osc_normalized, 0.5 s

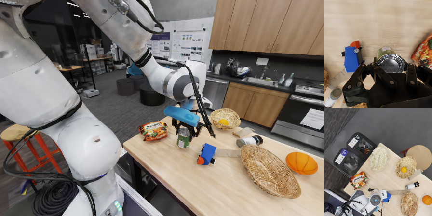R 342 -159 77, -4 1 -100, 9 100 0, 68. Camera -98 -311 473, 74 48 -47, 55 -83 2

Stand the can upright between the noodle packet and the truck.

[0.002, -0.003, -0.104, 0.001, -0.002, 0.002, 0.37]
